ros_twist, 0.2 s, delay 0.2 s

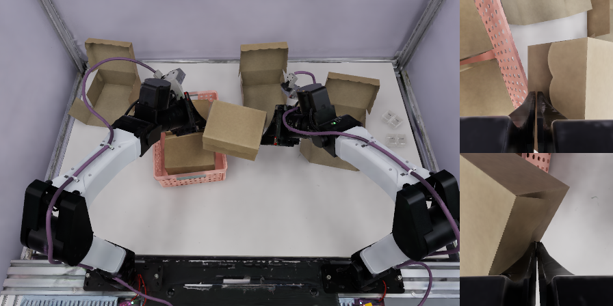R 326 -58 166, 45 64 -62, 28 -76 -59, 2. L 364 104 187, 63 -53 -57, -18 -81 56, 2. Camera -175 11 956, 50 2 -87, 1 -100 -2

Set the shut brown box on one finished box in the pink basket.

right_twist: {linear: {x: 0.086, y: 0.097, z: -0.013}, angular: {x: 0.01, y: 0.01, z: -0.04}}
right_gripper: {position: 0.002}
left_twist: {linear: {x: 0.087, y: 0.101, z: -0.018}, angular: {x: 0.00, y: 0.01, z: -0.01}}
left_gripper: {position: 0.003}
